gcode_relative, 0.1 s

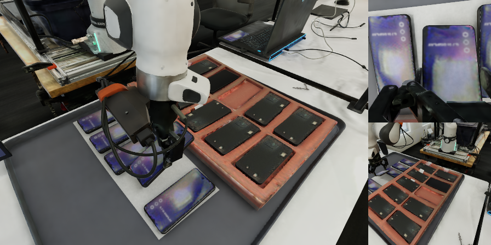R 616 -293 74, 1 -15 -99, -98 18 -4, 75. Camera 858 -480 466, -47 54 -69, 74 67 2

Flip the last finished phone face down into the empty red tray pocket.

G91 G1 X-0.1 Y3.5 Z1.9 A3.9 B-0.9 C-0.8 S44.2
